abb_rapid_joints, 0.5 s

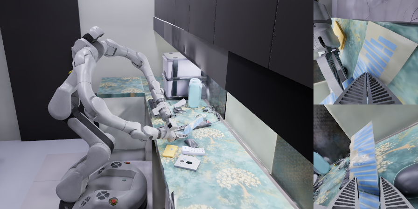R joints -30 -49 -58 -79 80 5 22, 605 -68 41, 66 69 -28, 49 -68 -55, 50. L joints -14 50 109 -98 27 -1 -3, 526 -23 14, 40 -68 -62, -32 53 -79, 0. Camera 618 -1758 854, -11 93 -34, 99 12 0
T_ROB_R: MoveAbsJ [-29.9,-49.2,-57.7,-79.5,80.3,4.6,21.5], vmax, fine, tool0;
T_ROB_R: g_MoveTo 50.2;
T_ROB_L: MoveAbsJ [-13.6,50.4,108.7,-97.8,27.2,-1.0,-3.2], vmax, fine, tool0;
T_ROB_L: g_MoveTo 0.0;

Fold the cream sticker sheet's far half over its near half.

T_ROB_R: MoveAbsJ [-23.6,-50.6,-61.9,-77.0,63.2,8.2,26.2], vmax, fine, tool0;
T_ROB_R: g_MoveTo 50.0;
